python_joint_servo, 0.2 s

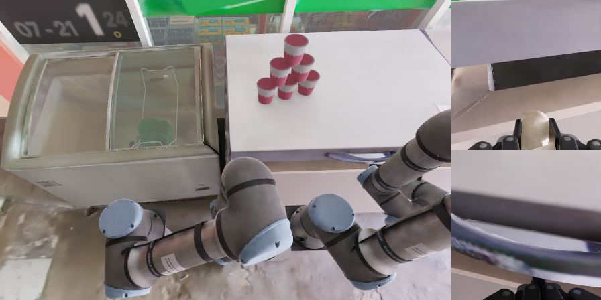R joints -152 -111 -152 10 137 -68, 223 -580 36, 74 18 -65, 23 -97 0, 1. L joints -169 -148 -132 57 146 -38, 179 -138 -19, 89 -24 -38, -26 -97 0, 30. Camera -180 -9 938, 48 1 -88, -2 -100 -2
right.servo_j([-2.644, -1.929, -2.654, 0.166, 2.396, -1.180])
right.gripper.move(0.001)
left.servo_j([-2.950, -2.578, -2.308, 0.989, 2.554, -0.668])
left.gripper.move(0.030)

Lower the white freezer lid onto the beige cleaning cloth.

right.servo_j([-2.642, -1.898, -2.650, 0.135, 2.400, -1.180])
right.gripper.move(0.000)
left.servo_j([-2.886, -2.597, -2.286, 1.055, 2.506, -0.591])
left.gripper.move(0.000)
